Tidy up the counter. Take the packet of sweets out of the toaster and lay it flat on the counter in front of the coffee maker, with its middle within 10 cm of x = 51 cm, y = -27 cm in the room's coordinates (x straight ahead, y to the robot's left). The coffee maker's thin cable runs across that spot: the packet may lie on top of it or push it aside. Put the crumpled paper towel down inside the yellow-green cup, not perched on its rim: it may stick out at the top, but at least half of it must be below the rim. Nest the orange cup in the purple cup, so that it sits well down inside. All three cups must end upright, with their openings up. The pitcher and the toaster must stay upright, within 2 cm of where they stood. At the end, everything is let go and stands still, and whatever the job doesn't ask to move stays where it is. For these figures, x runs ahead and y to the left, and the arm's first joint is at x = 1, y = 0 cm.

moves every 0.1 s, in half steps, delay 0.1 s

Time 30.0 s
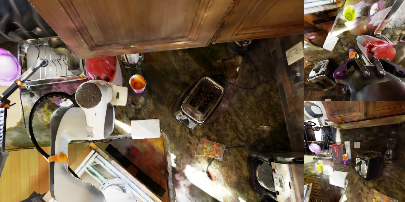C579 R453732306497597525440479577049e455657169

R397528460491508514505
R400530459491510514509
R401532461491510514505
R404536466493510515513
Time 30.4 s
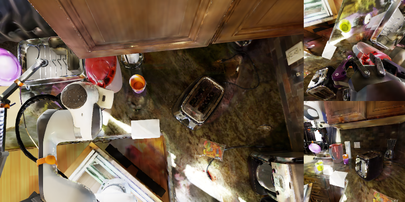C579 R437736303492597521446478581062e453657169

R406540471493510515510
R411550482495510515507
R416558487495510515500
R420568495495510515500
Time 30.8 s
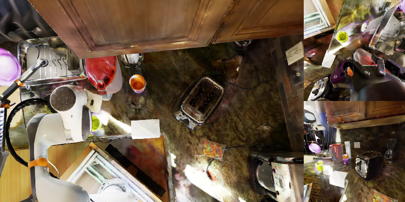C579 R426740300488597519450477584071e453656170

R423576498493510515500
R426580501493510515500
R427580504493510515500
R427580504495512515500
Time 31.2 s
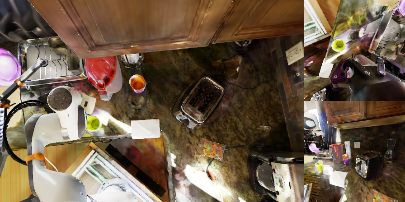C579 R416750301483597518456476587071e452655176

R427580504495512515500
R428580502496512513500
R428580502494512513500
R428578502493512515500
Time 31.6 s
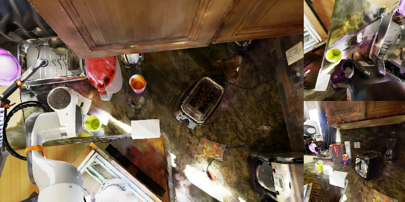C579 R406761303478596517462476589071e451654185

R430578502493510515500
R449556500496508511500
R456552500497508510500
R458546501497508510500
